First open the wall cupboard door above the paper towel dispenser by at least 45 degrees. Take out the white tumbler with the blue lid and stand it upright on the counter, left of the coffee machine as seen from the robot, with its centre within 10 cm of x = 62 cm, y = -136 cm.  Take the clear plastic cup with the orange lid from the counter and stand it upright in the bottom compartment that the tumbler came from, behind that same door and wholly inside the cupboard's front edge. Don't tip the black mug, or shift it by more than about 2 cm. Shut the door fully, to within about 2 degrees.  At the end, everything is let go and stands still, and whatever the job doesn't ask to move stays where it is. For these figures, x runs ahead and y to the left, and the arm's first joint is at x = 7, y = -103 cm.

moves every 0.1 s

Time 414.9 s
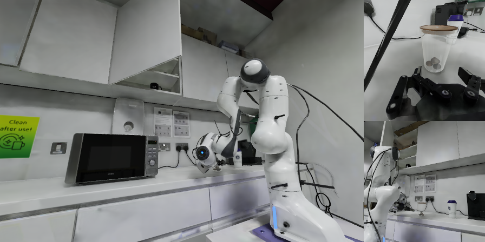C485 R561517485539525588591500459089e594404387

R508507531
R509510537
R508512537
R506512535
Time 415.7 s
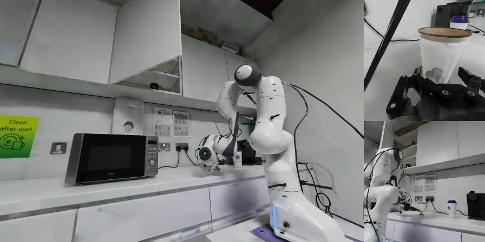C485 R567517498540524588591498459089e593405393

R501509518
R501510516
R501509515
R501509515
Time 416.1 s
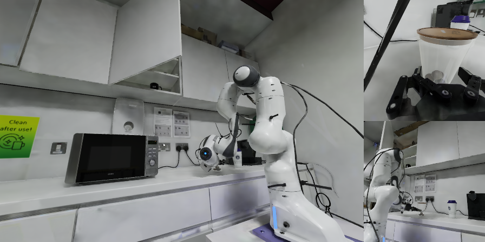C485 R568517500540524588591498459089e592405395

R502509516
R502509516
R502509514
R500509512
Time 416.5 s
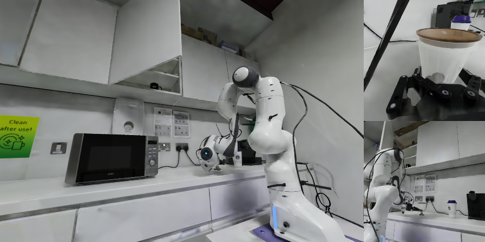C485 R570517503540524588591498459089e593405396

R499509510
R498509509
R497509508
R497509508
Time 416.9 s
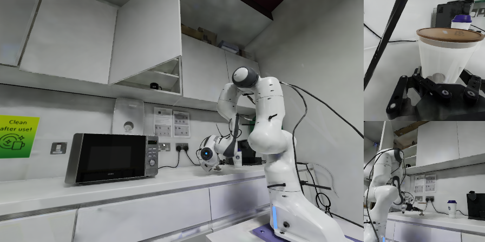C485 R570518503540525588591498459089e592405396

R498508507
R499506505
R499504503
hold
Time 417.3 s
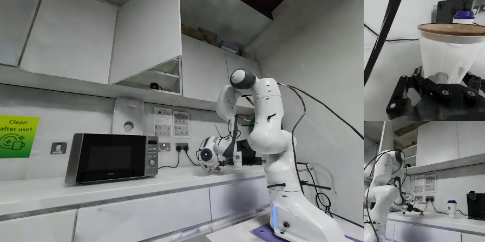C485 R569520505540526588591500459089e591405399

hold
R500498499
R500497498
R500497498
R500497498
R500497498
R500497498
R500497498
R500498498
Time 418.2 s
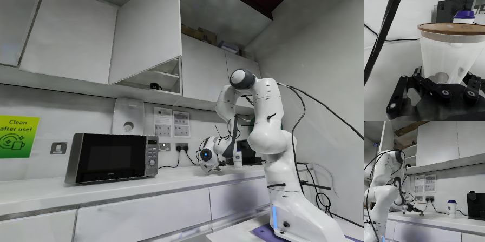C485 R569520505539526588591500459089e591405400

R500498498
R500499498
R501500498
R501500498
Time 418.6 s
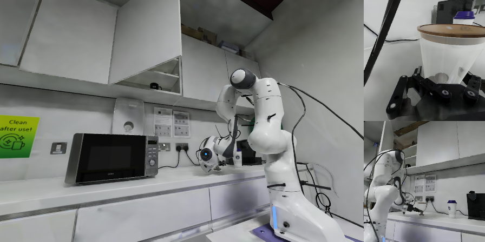C485 R569520505539526588591500459089e591405399

hold
R500500499500500500460
R500500499500500500460
R500500500500500500460
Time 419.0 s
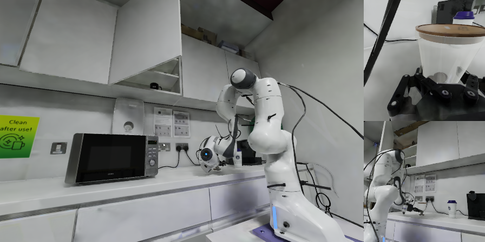C485 R569520505539526588591500459082e592405399

R500500500500500500460
R500500500500500500460
R500500500500500500460
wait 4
R500486500
R500473500
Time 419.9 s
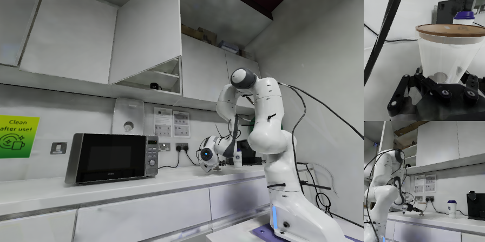C485 R569519505539526589592500460082e592405397

R496451499500499500490
R494434497500498500490
R485425493500496500490
R479422489500494500490
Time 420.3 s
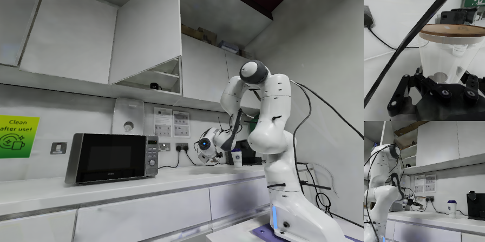C485 R564502506535526590593500463082e600404384

R473425486500492500490
R469428485499492500490
R468431486499492500490
R466432489499491500490
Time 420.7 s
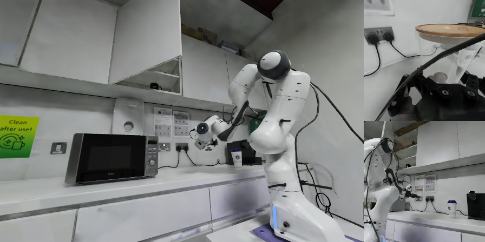C485 R555483502528525593596500471082e609406369

R465433491499491500490
R464434492498491500490
R464434493498492500490
R463434494498491500490
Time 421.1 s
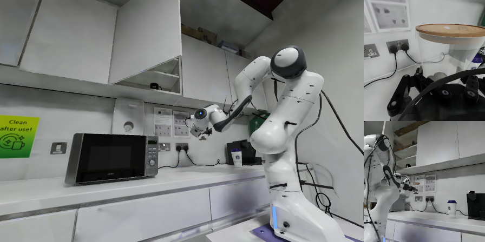C485 R543460497516524596599500483082e617410361

R462435495498491500490
R461436496497491500490
R461436496497491500490
R459436497497491500490
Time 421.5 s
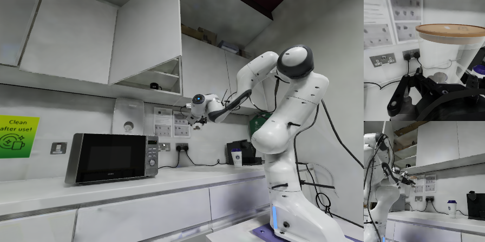C485 R532440494506523597600500494082e621411360

R459436497497491500490
R458437498497491500490
R457438499496491500490
R456439501496491499490
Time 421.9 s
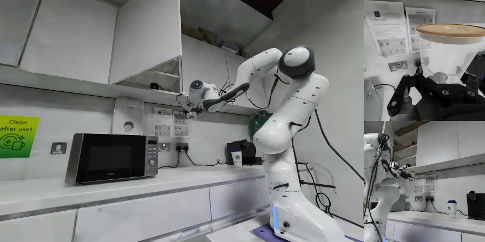C485 R521419490496522597600500504082e623411362

R455438503496490499490
R454438505496490499490
R455437506496489499490
R455437507496489499490
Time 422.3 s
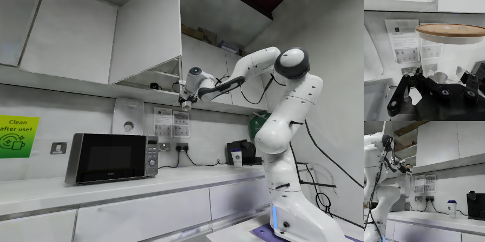C485 R511398487485523596599500515082e621409367

R456435508497489499490
R457434509497488499490
R458433510497488499490
R460432512497487499490
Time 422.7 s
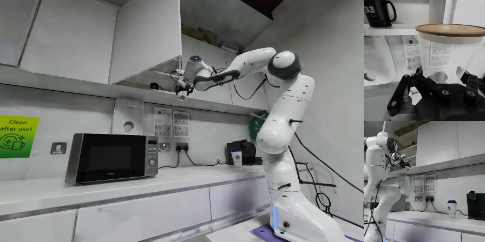C485 R503377485473522594596500527082e618407374

R461431513498487499490
R462430514498486499490
R462430514498486499490
R462429514499486499490
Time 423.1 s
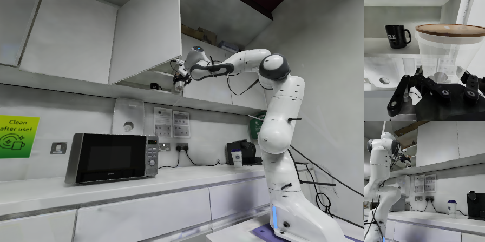C485 R498355485460522589591500541082e613405381

R466451514499490499490
R471474513498494499490
R475494512497498498490
R480504511497499498490
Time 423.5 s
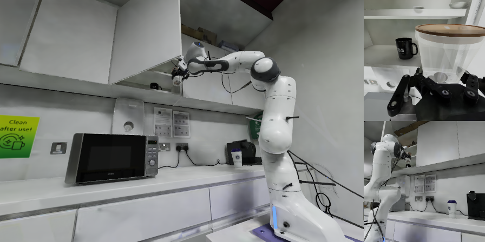C485 R494344486454520587588500547082e607404387

R484506509497500498490
R487507509496500498490
R490505507497500499490
R493502505
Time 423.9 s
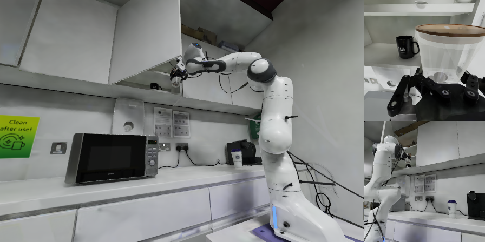C485 R490346488454523586588500547082e604404389

R497500503
hold
R502499499
R502500498
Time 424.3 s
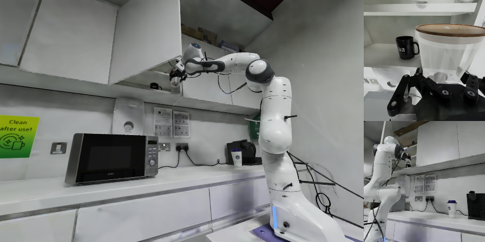C485 R490345489454523586588500547082e603404390

R502501499
R502502499
R502502499
R502502499
R502502499
R502502499
R502502499
R495502510
R489502522
R482502532
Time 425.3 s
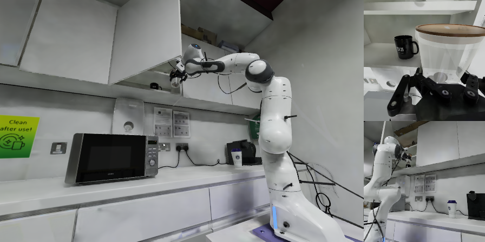C485 R490347491455524586589500546082e602404391

R475499539
R471494542
R469491543
R469489542
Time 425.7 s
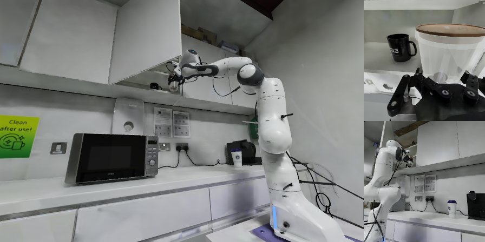C485 R485349502455526585588500547082e594405396

R471488541503500502490
R475489538503500502490
R478489535503500502490
R480490532503500502490
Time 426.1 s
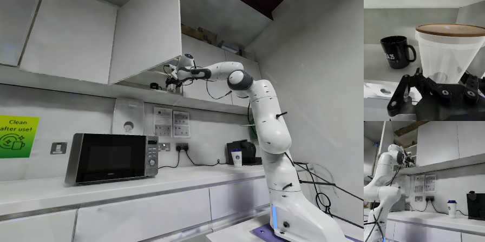C485 R479350510455527585588500547082e586407402

R482491530504500502490
R483492529503500502490
R485492527503500502490
R487492524503500502490
